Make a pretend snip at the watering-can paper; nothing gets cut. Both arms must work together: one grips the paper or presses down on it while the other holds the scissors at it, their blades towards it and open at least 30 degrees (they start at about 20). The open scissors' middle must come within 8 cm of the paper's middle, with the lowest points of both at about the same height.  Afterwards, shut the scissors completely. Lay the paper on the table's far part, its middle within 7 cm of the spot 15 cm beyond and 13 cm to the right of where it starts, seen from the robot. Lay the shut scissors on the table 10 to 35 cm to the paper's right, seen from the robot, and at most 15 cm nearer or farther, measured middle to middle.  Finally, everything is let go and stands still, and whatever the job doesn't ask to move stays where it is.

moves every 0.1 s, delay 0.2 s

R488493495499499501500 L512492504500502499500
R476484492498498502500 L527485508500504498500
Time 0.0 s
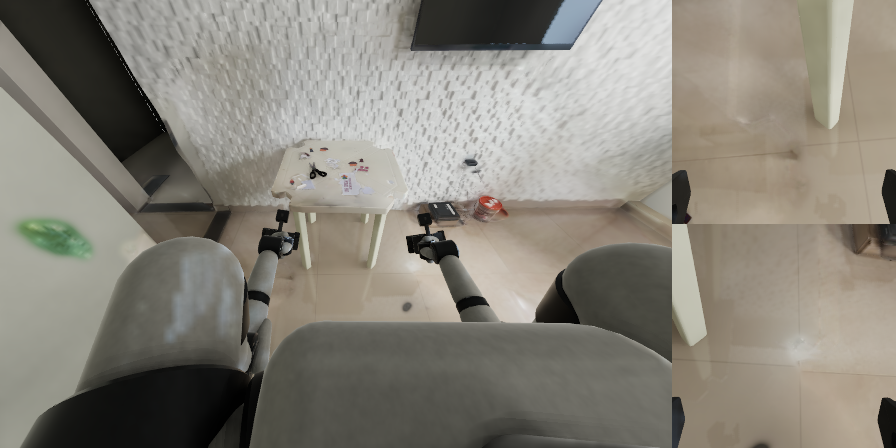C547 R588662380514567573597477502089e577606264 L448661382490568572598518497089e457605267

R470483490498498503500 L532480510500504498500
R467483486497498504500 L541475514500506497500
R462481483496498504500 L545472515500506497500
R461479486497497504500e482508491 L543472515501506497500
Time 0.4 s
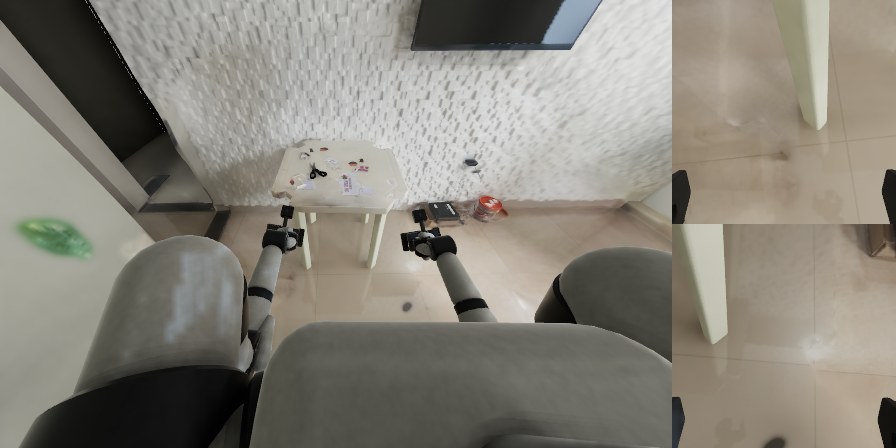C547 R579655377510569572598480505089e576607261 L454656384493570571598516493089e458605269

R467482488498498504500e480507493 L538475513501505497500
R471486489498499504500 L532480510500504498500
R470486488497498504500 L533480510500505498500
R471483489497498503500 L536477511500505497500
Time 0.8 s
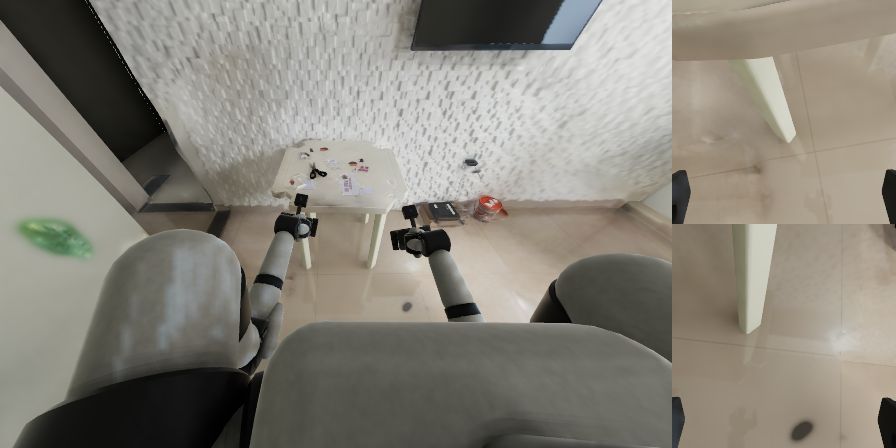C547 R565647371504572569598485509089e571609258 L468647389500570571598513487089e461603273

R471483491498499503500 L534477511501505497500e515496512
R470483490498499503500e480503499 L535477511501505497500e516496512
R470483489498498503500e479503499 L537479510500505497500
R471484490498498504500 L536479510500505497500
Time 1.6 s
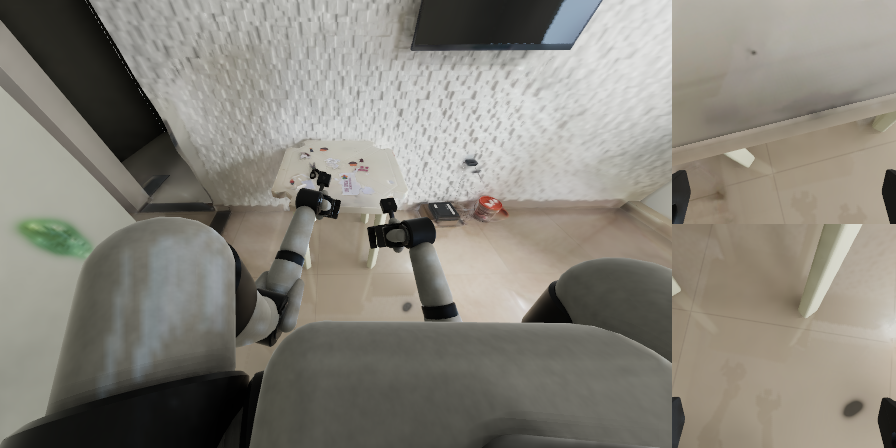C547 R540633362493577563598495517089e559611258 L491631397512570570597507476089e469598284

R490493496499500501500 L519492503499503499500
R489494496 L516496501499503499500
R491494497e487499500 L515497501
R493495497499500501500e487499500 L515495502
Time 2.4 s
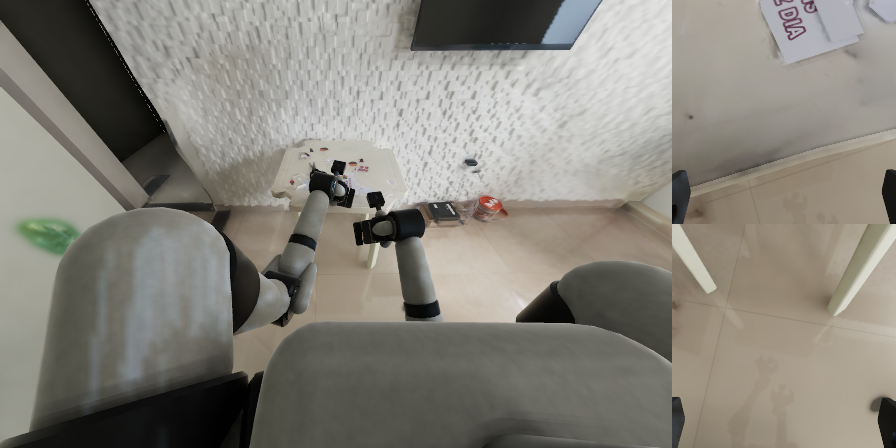C547 R529626358488578561598500519089e551610259 L503623400518570569596504471089e474593290

R498499499 L511499499
L509501499
L507502499
L506501499
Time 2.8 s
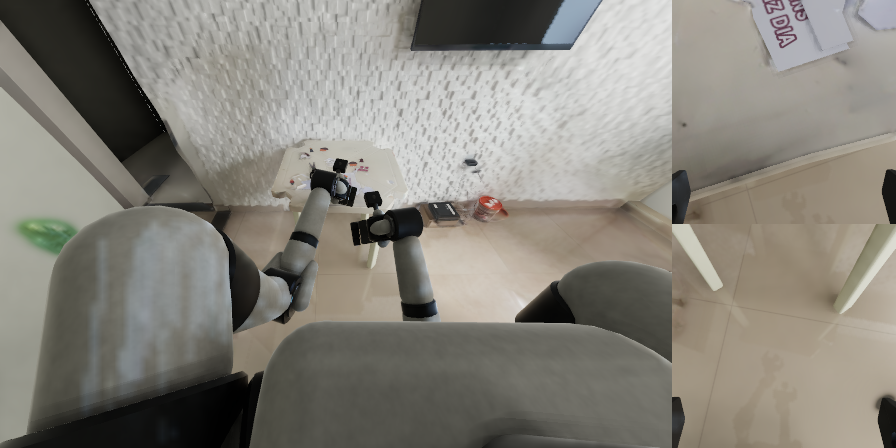C547 R527625357487579560598501520089e549610259 L504622401519570569595504470089e474593290

L506500499
L507500499
L505500499
L503500500
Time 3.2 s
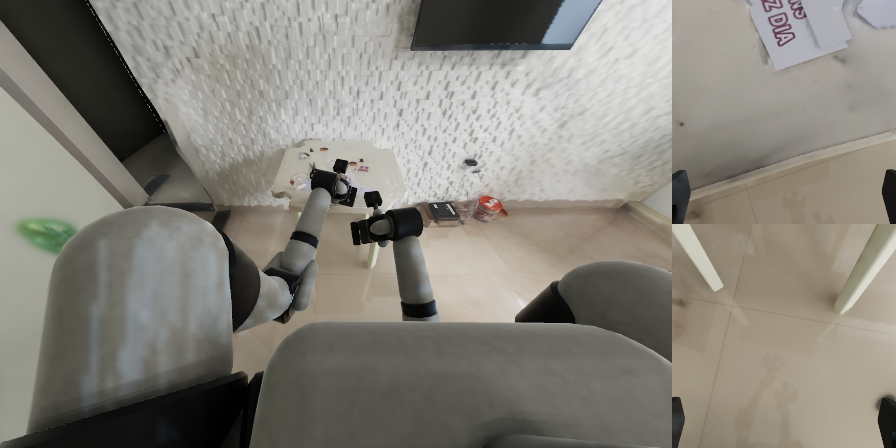C547 R527625357487579560598501520089e549610259 L505622401519571568595504470089e475592291

hold
hold
B504502499
B509505499
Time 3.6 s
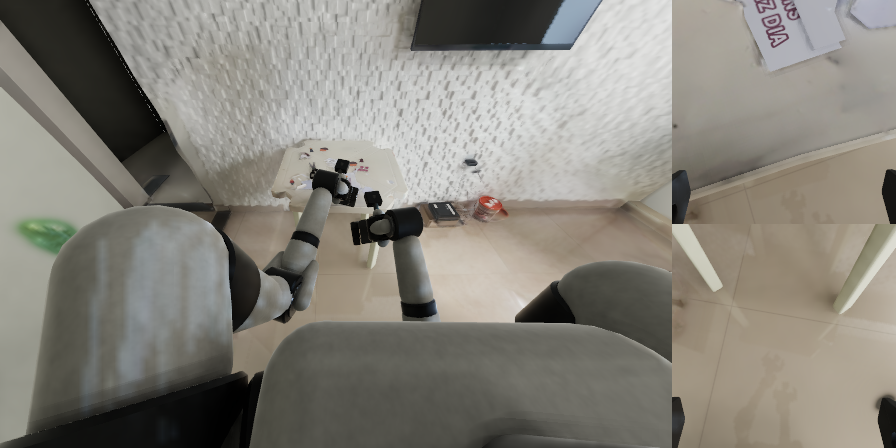C547 R527625357488579560598501519089e549610260 L506622401519571568595504469089e475592291

B513507500
B516509500
B517509500
B517509500
B517509500
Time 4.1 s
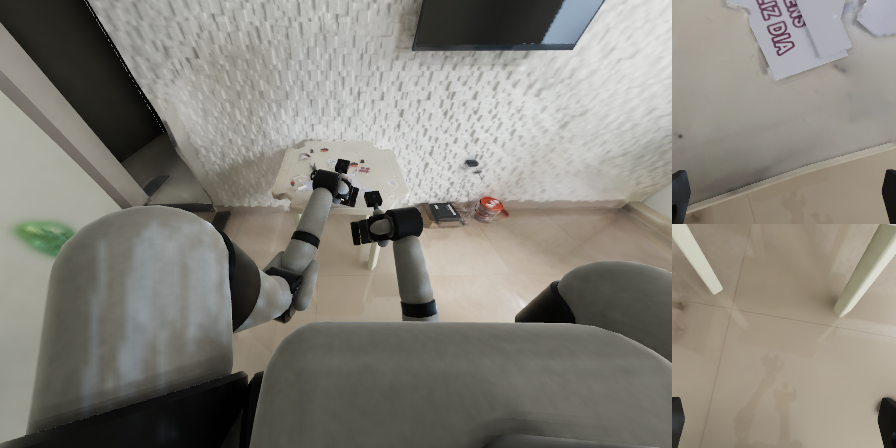C547 R528625357488579560598501519089e549610260 L506622401519571568595504469089e475592291

B517509500
B517509500
B517509500
B517509500
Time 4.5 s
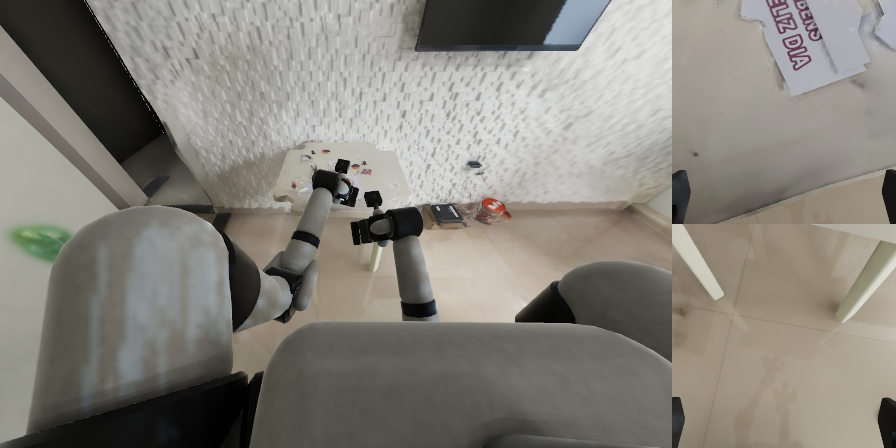C547 R528625357488579560598501519089e549610260 L506622401519571568595504469089e475592291

B517509500
B517509500
B517509500
B517509500
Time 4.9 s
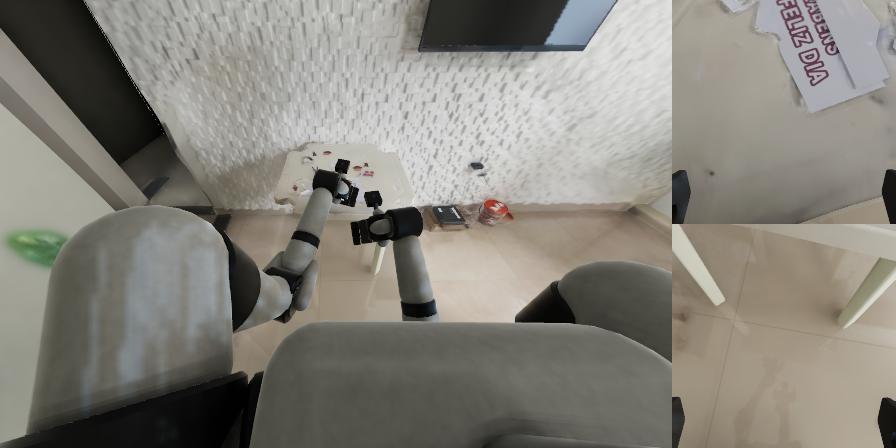C547 R528625357488579560598501519089e549610260 L506622401519571568595504469089e475592291

B517509500
B517509500
B517509500
B517509500
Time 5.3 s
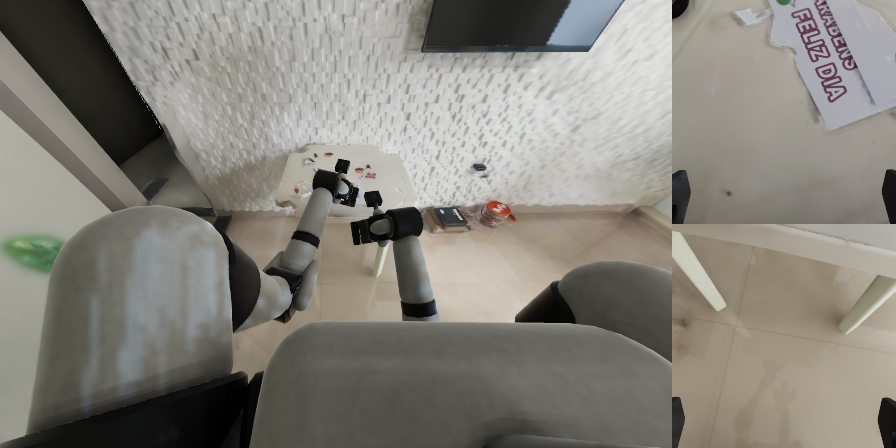C547 R528625357488579560598501519089e549610260 L506622401519571568595504469089e475592291

B517509500
B517509500
B517509500
B517509500
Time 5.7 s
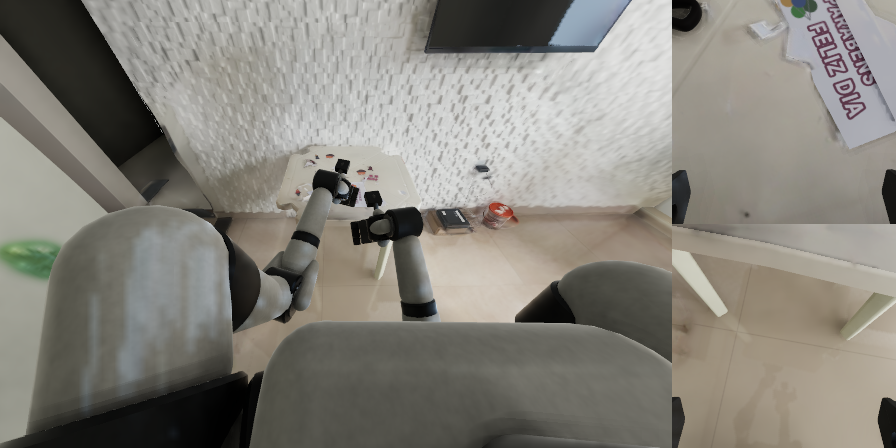C547 R528625357488579560598501519089e549610260 L506622401519571568595504469089e475592291

B517509500
B517510500
B517510500
B517510500
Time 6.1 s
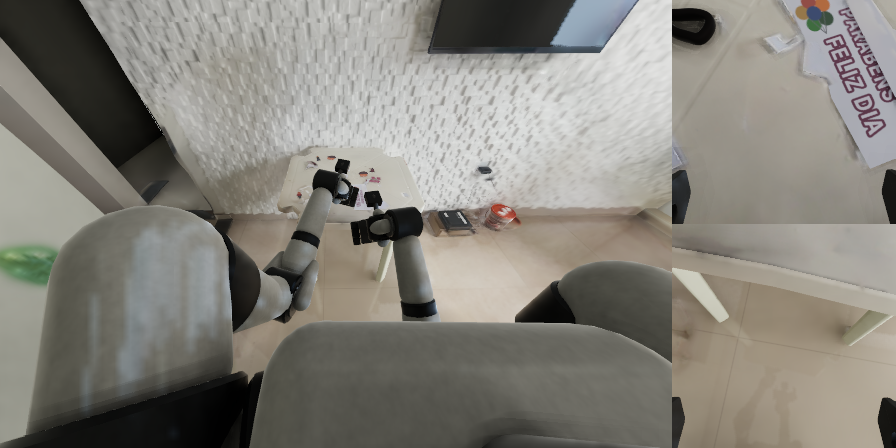C547 R528625357488579560598501519089e549610260 L506622401519571568595504469089e475592291

B517509500
B517509500
B517509500
B517509500
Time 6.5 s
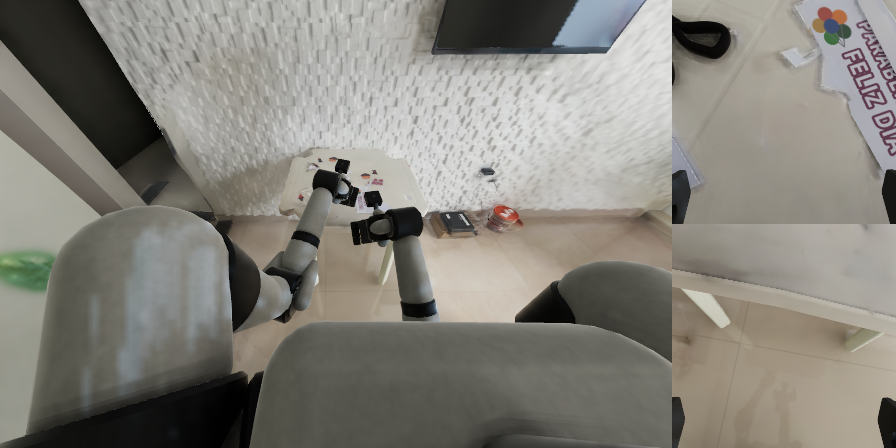C547 R528625357488579560598501519089e549610260 L506622401519571568595504469089e475592291

B517509500
B517509500
B517509500
B517509500
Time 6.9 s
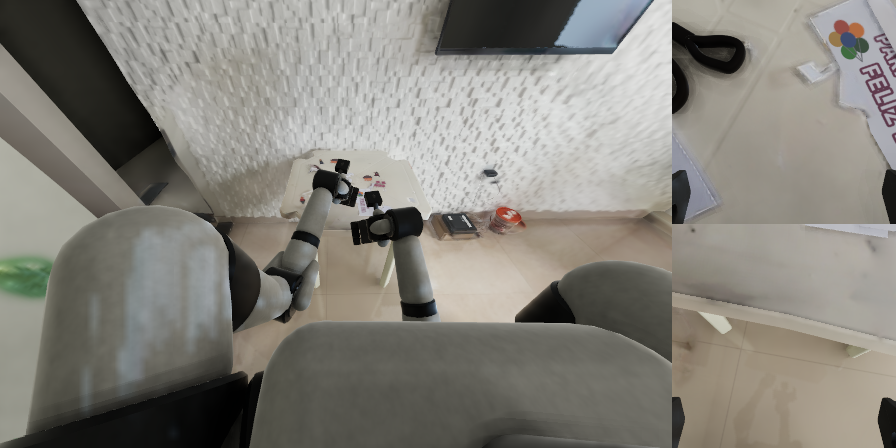C547 R528625357488579560598501519089e549610260 L506622401519571568595504469089e475592291

B517509500
B517509500
B517509500
B517509500
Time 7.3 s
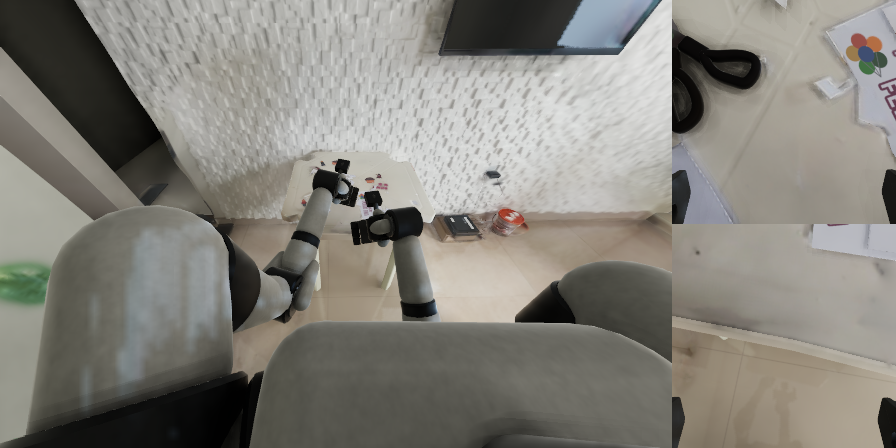C547 R528625357488579560598501519089e549610260 L506622401519571568595504469089e475592291

B517509500
B517509500
B517509500
B517509500
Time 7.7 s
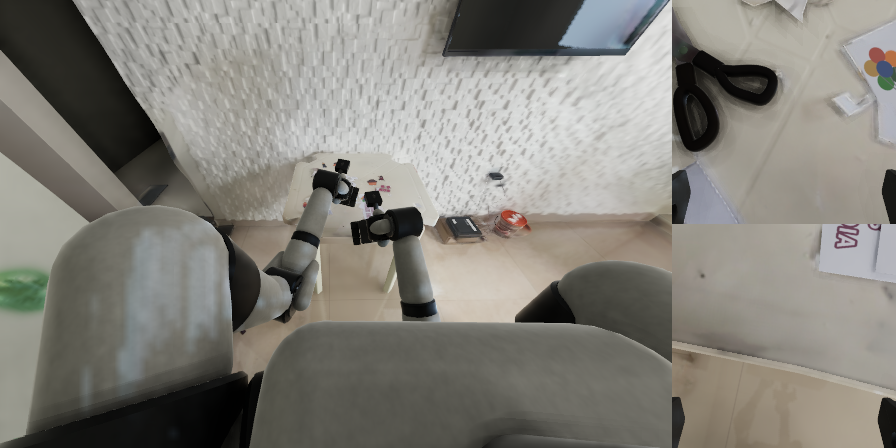C547 R528625357488579560598501519089e549610260 L506622401519571568595504469089e475592291

B517509500
B517509500
B517509500
B517509500
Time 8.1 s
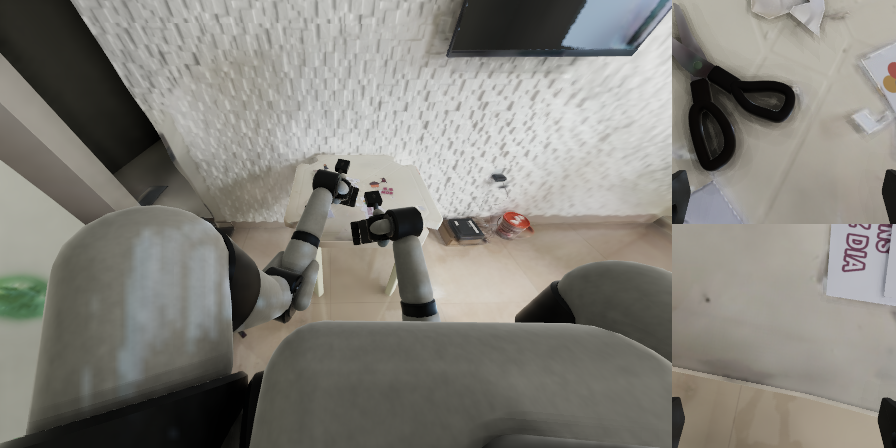C547 R528625357488579560598501519089e549610260 L506622401519571568595504469089e475592291

B517509500
B517509500
B517510500
B517510500
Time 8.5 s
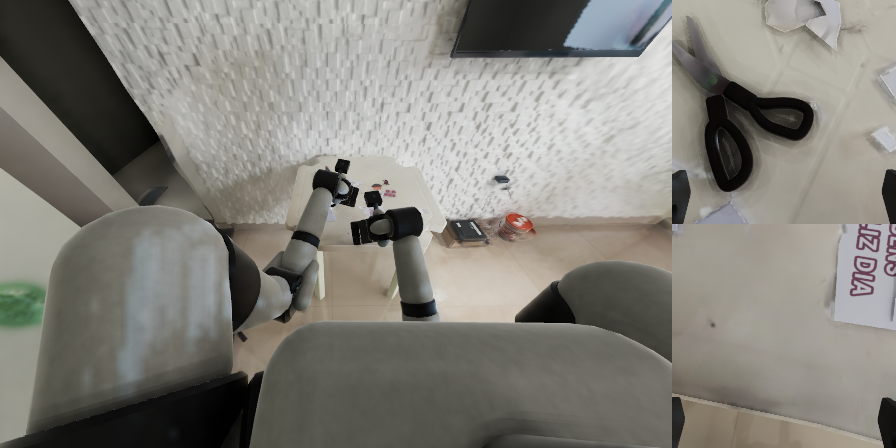C547 R528625357488579560598501519089e549610260 L506622401519571568595504469089e475592291

B518510500
B518509500
B518509500
B517509500
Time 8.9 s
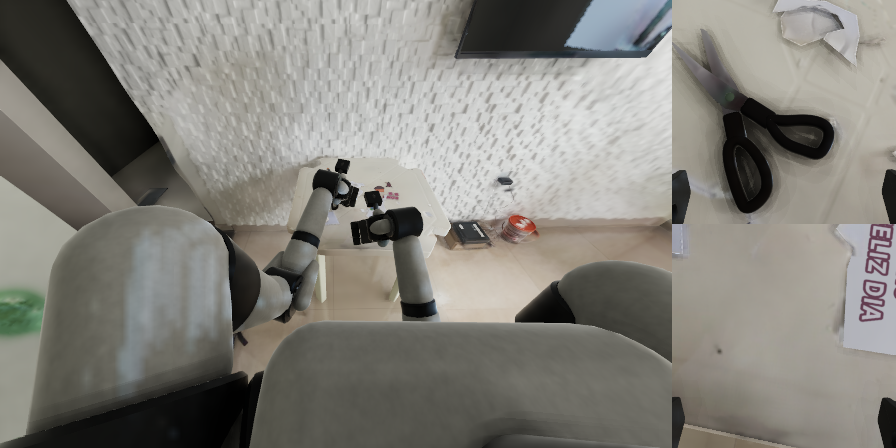C547 R528625357488579560598501519089e549610260 L506622401519571568595504469089e475592291

B517509500
B517509500
B517509500
B517509500
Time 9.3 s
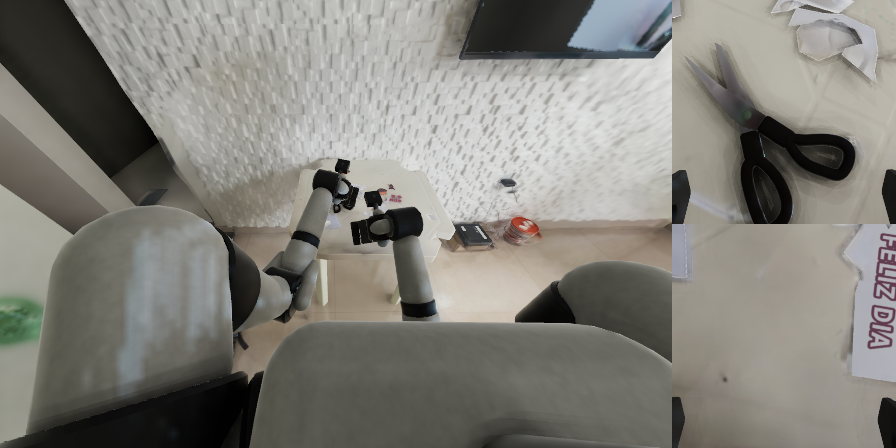C547 R528625357488579560598501519089e549610260 L506622401519571568595504469089e475592291

B517509500
B517509500
B517509500
B517509500
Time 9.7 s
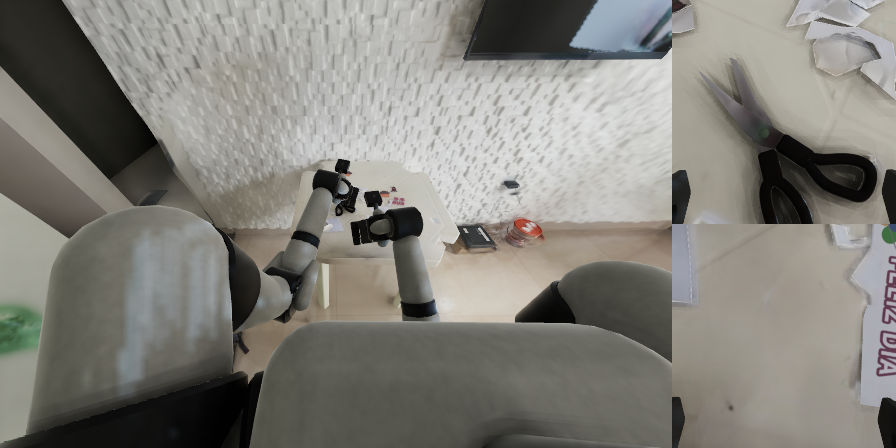C547 R528625357488579560598501519089e549610260 L506622401519571568595504469089e475592291

B517509500
B517509500
B517509500
B517509500
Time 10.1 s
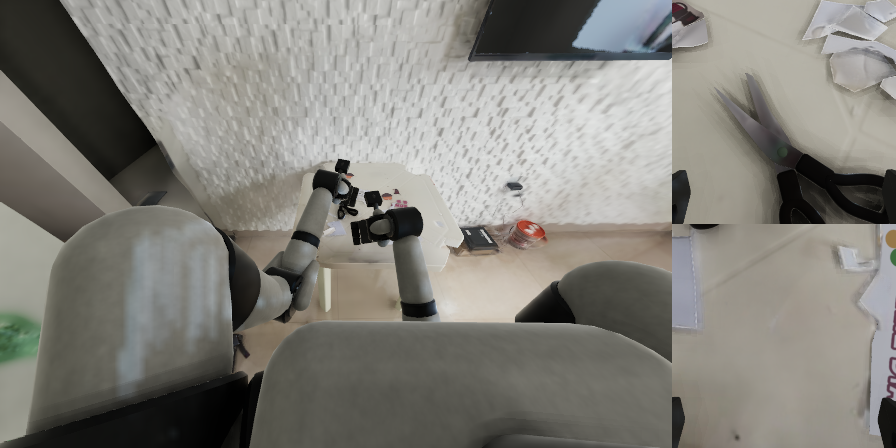C547 R528625357488579560598501519089e549610260 L506622401519571568595504469089e475592291

B517509500
B517509500
B517509500
B517509500
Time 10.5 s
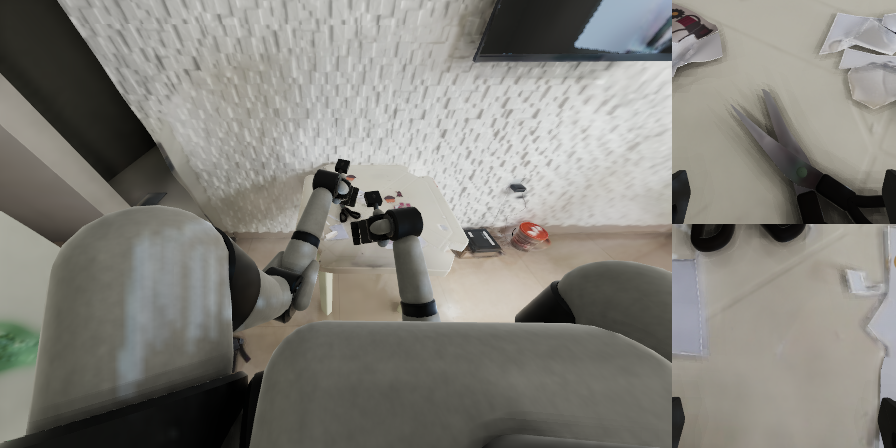C547 R528625357488579560598501519089e549610260 L506622401519571568595504469089e475592291

B517509500
B517509500
B517510500
B517510500
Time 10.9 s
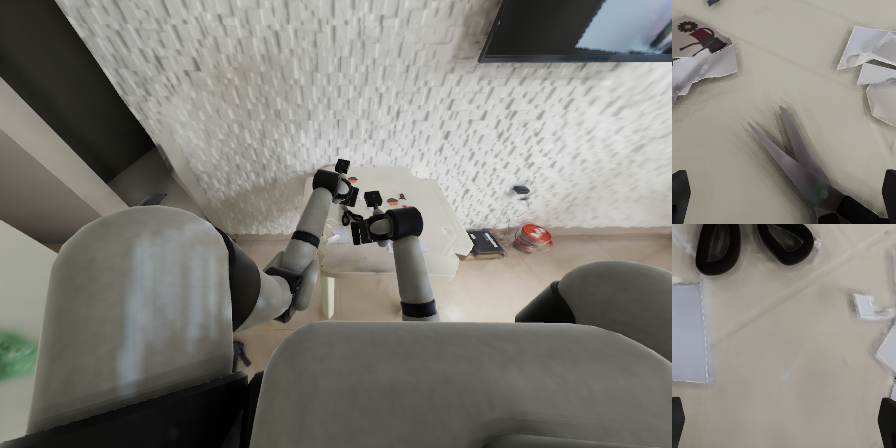C547 R528625357488579560598501519089e549610260 L506622401519571568595504469089e475592291

B517510500
B517509500
B517509500
B517509500
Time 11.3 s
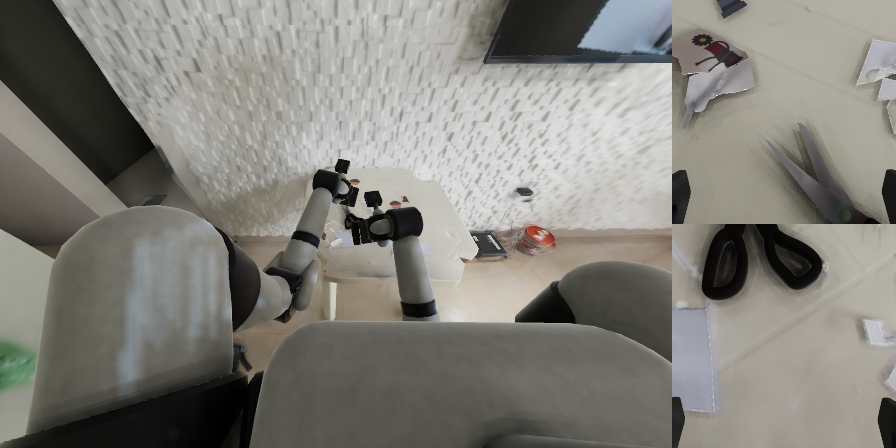C547 R528625357488579560598501519089e549610260 L506622401519571568595504469089e475592291

B517509500
B517509500
B517509500
B517509500
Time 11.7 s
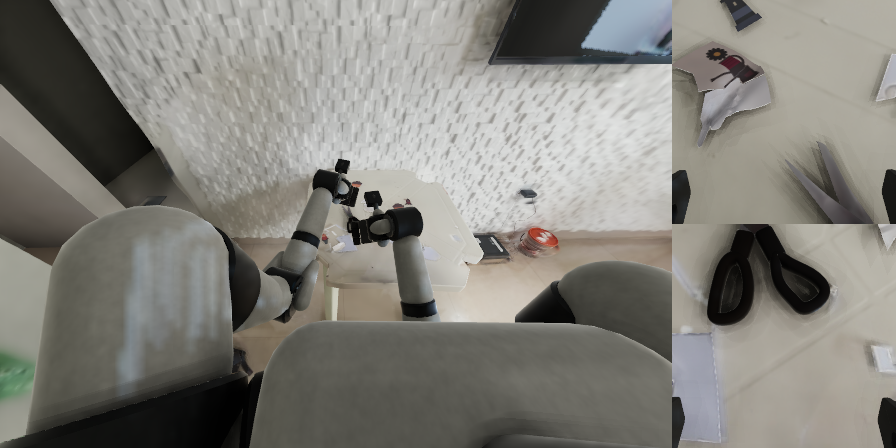C547 R528625357488579560598501519089e549610260 L506622401519571568595504469089e475592291

B517509500
B517509500
B517509500
B517509500
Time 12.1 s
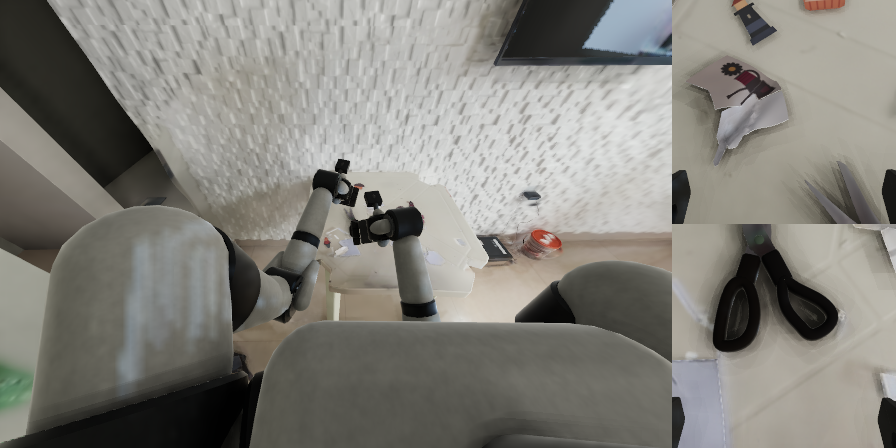C547 R528625357488579560598501519089e549610260 L506622401519571568595504469089e475592291

B517509500
B517509500
B517509500
B513507500
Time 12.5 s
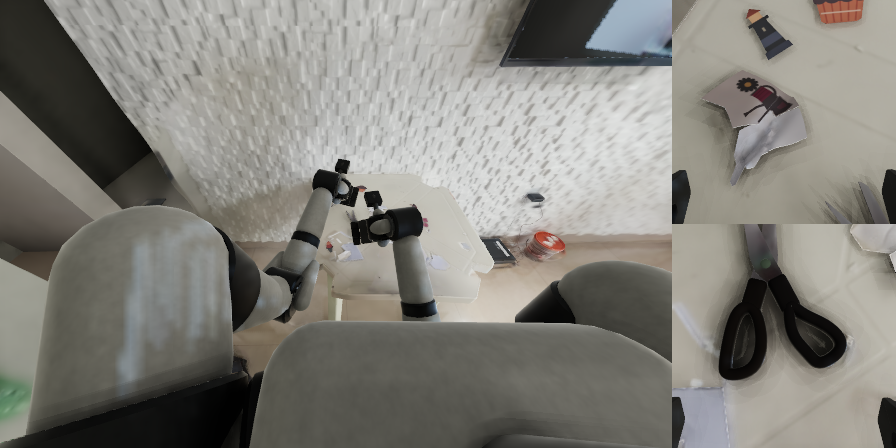C547 R528625357488579560598501519089e549610259 L506622401519571568595504469089e475592291

B508505500
B504503500
hold
hold
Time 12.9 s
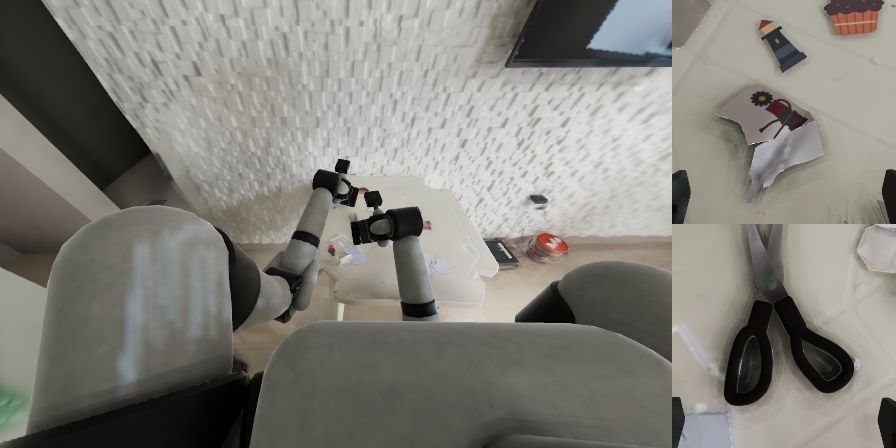C547 R528625357488579560598501519089e549610260 L506622401519571568595504469089e475592291

hold
R497507504497502500460 L500507504500499500487
R495512507494503500460 L501513507500498500487
R495512507494503500460 L502513507500498500494
R501505505497503499465 L500505505
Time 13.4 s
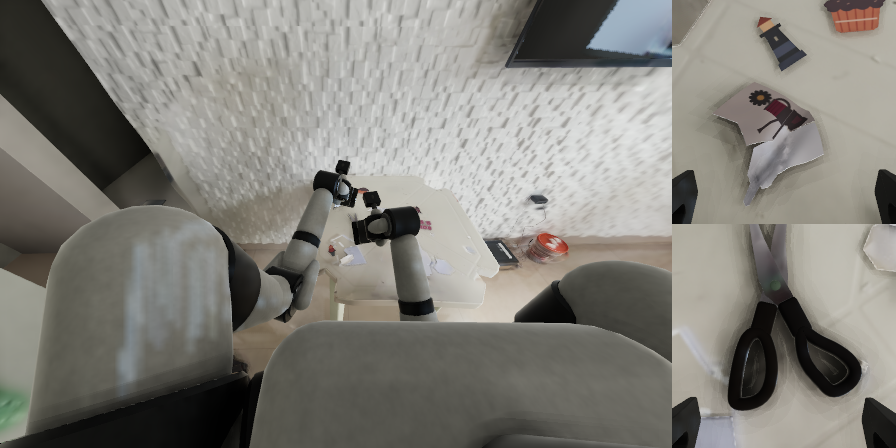C547 R526627358488581558598501519064e548610261 L507624401520571567595503469079e475592291

R502502502499502499481e496499502 L497498504e503500500
R501504503498502499495 L496500505502498501500
R500507504497502500500 L498504506
R500507504497502500500 L499507505500498500500
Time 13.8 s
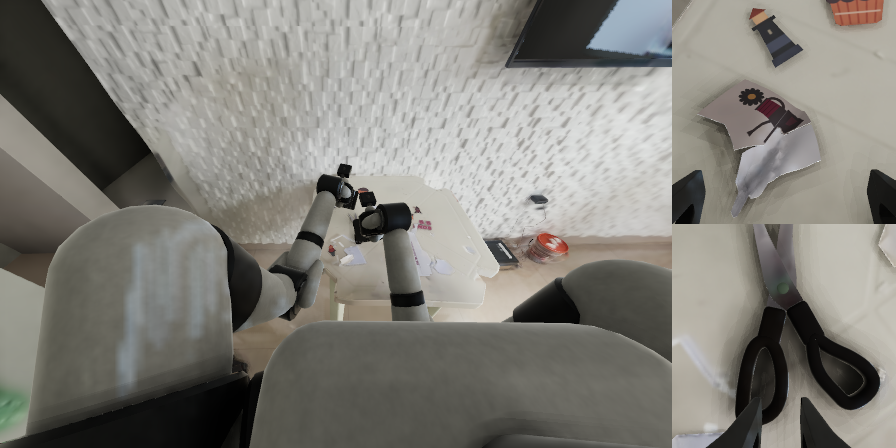C547 R524629360490583555599501516018e544608263 L508627402519571568595504470075e477592292

R501506504497502499500 L498507505
R500506504497502499500 L499503506501498500500
R501506504497503499500 L499502506
R502505503498502500500 L497502505
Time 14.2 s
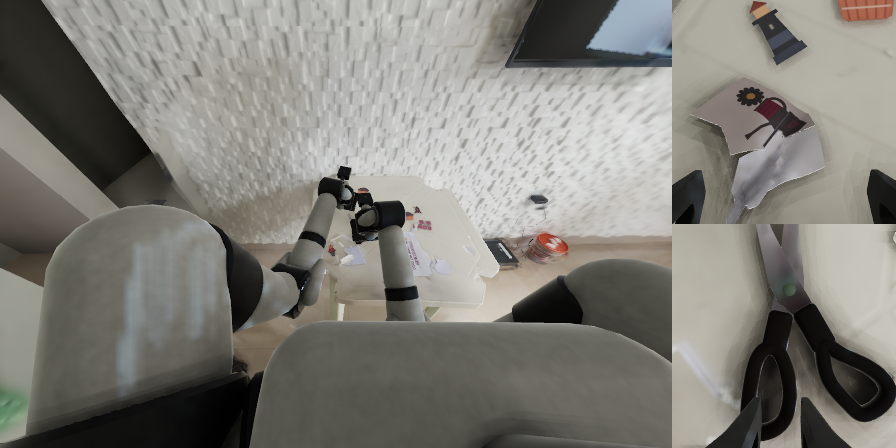C547 R523632361491585552599502515018e542607265 L508630403518572567596503471075e479591292

R502503502 L496500503
R503501501e495499500 L497498503
R502501500e495499500 L497498503
R498501499 L497498502
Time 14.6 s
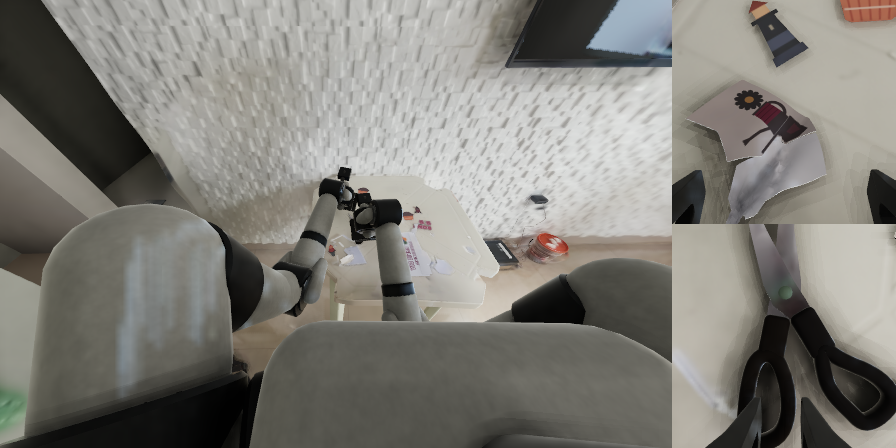C547 R524633362493586550599501512018e540606267 L508632404518572567596502471075e479590293

R496502497 L497498502
R499502498 L498498502
R500502499 L498498501
hold
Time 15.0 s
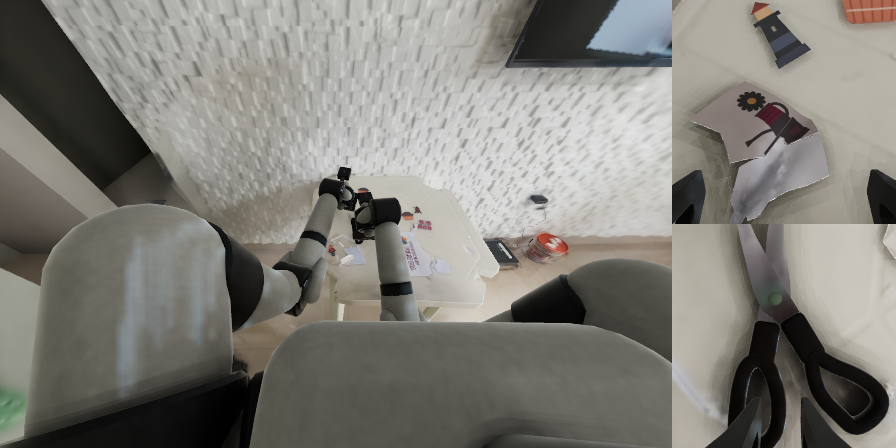C547 R524633363493586551599501512018e539606267 L508632405518571568596503472075e479590293

hold
hold
R499503500497500499500 L500503503500499501500
R498506501494500499500 L500504507
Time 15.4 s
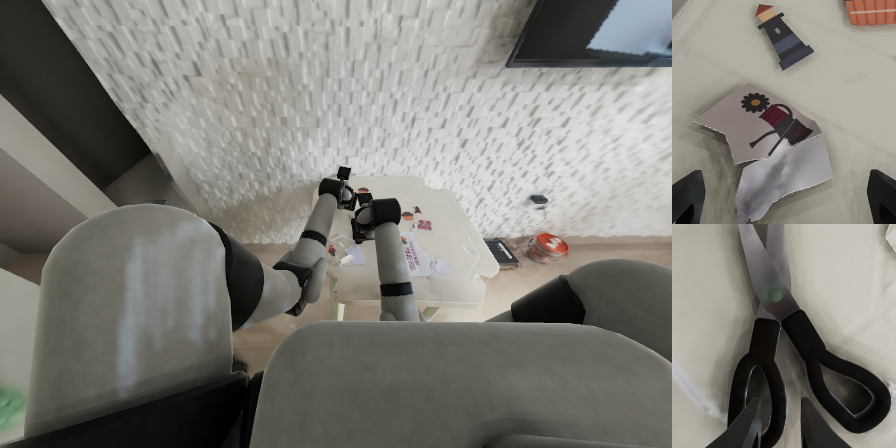C547 R524633362493586550599501512018e539606267 L508631405517571568596503472075e480590293

R499506502495500499500 L502503508500499500500
R502500504 L502499509
R501501504 L503499509
R502505503 L502503507500499499500
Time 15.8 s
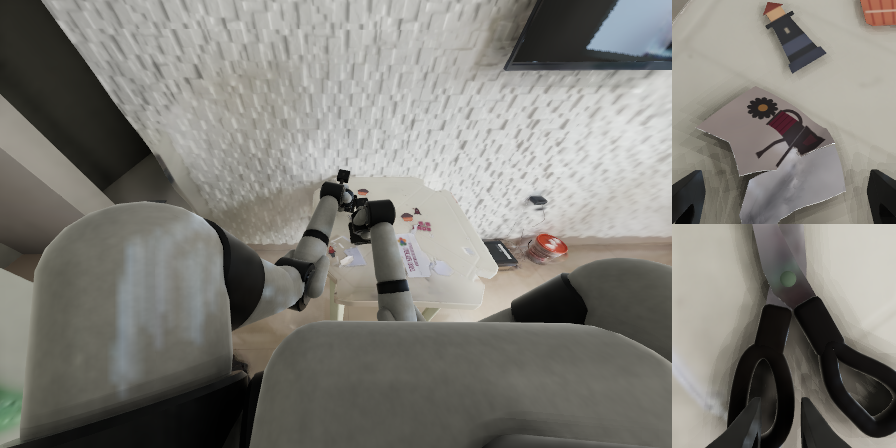C547 R523638362494589545599501513018e538605268 L507635407515571569596504474075e481589295

R503503504500496500509 L501505503
R503501505500491501509 L503504501
R507499505501489500516 L502503500
R510498505501490499512 L501503500
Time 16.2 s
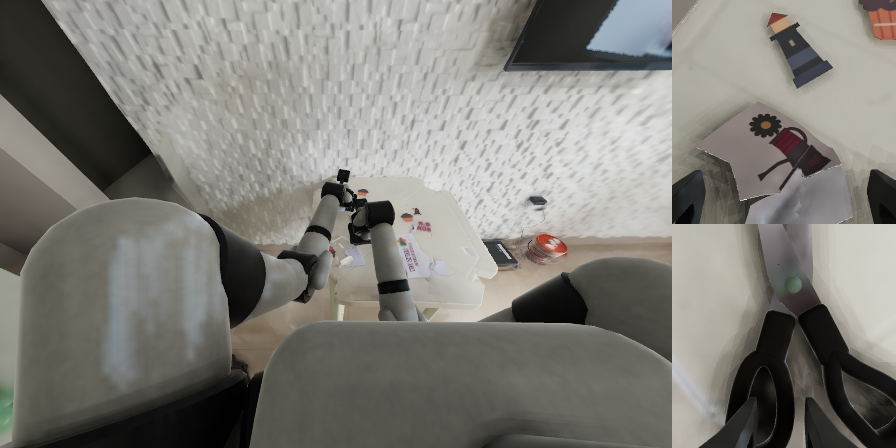C547 R522640362491589545599502517024e541605268 L507637410515571569597504475075e483586297

R511499505500489498516 L501502500
R510498506500489498511 L501503500
R508498504500494499506
R504498503
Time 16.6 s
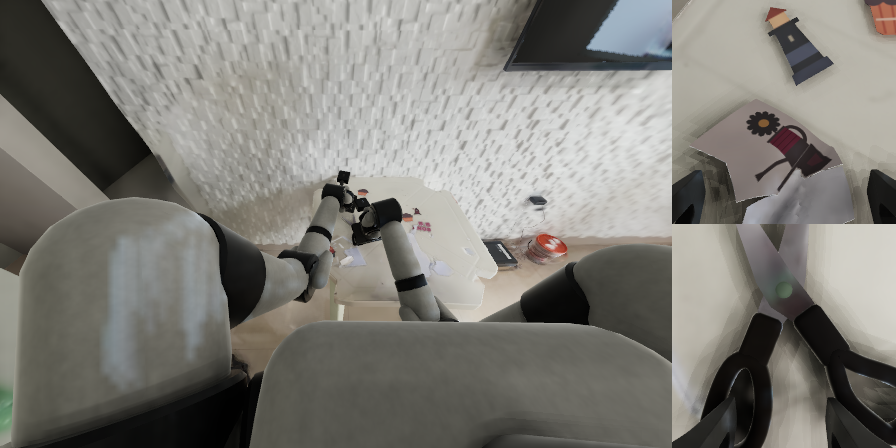C547 R524640364484589543595502532043e552605271 L507638410515571569597504475075e483586297

R499499500501506500495
R497499498501513500495
R496499497500511500492
R496498497500511501492
